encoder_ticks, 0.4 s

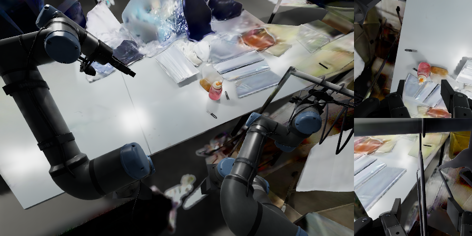R joints -128 -58 -131 -17 85 2, 252 -705 449, 65 -62 -44, -69 -72 0, 60. L joints -68 -76 -65 -134 56 -105, 368 152 609, 13 -55 -83, 81 54 -23, 48. Camera -181 -19 1086, 52 -3 -85, -8 -100 -1
594,1388,554,1853,3016,2069,60,1270,1179,1307,519,2690,854,48

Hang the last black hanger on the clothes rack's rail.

599,1420,556,1819,3011,2073,60,1270,1179,1307,519,2690,854,48
